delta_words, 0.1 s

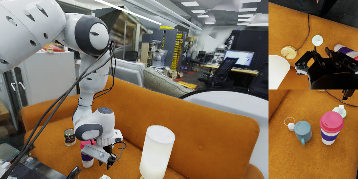R -109 647 538, 0 100 0, -92 0 40, 46. Camera 791, 3 34 94, 100 -8 0

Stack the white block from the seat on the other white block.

R right 0 tipaway 0 open 1
